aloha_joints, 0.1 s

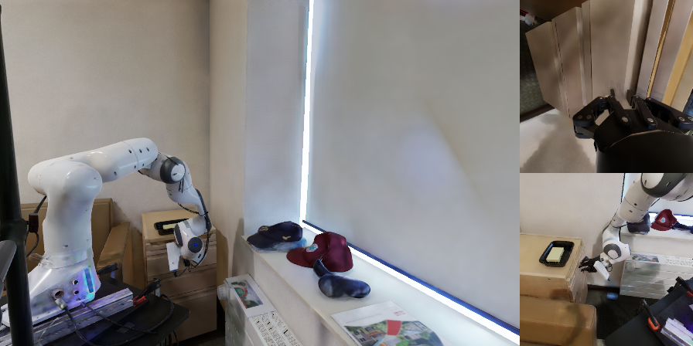R joints -4 74 11 -89 115 139 -79, 651 188 -120, 50 69 -52, 30 43 85, 30. Camera -380 -806 543, 88 45 -13, 45 -89 2
[-0.070, 1.283, 0.186, -1.547, 2.000, 2.426, -1.383, 0.34]

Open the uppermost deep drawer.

[-0.075, 1.330, 0.186, -1.497, 1.989, 2.405, -1.361, 0.35]
